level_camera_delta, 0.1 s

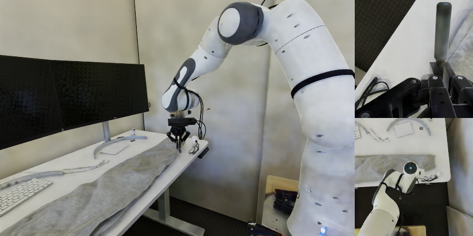R -4 367 889, -1 100 0, -99 -1 -12, 9. Camera 447, -1 23 97, 100 3 0

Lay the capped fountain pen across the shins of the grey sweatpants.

R469493530499454497491
